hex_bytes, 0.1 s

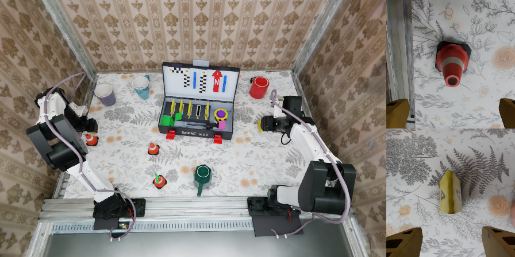R 333 788 485, -1 84 54, 100 0 2, 51. L -479 806 450, 0 100 0, 99 0 15, 77. Camera 901, -1 86 51, 100 1 0

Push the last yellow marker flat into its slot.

7F17FF8738087FB7F574E8008008008008008002AE
